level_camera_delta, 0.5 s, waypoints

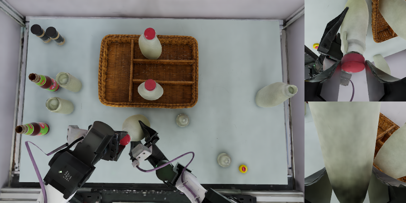R -63 896 -2, -65 0 76, 71 -34 61, 45. L -98 760 -39, 19 95 26, 18 -29 94, 37. Camera 1008, 0 99 11, 100 0 0

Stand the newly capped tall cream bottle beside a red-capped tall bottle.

R499495499501499502484 L500505501499501499489
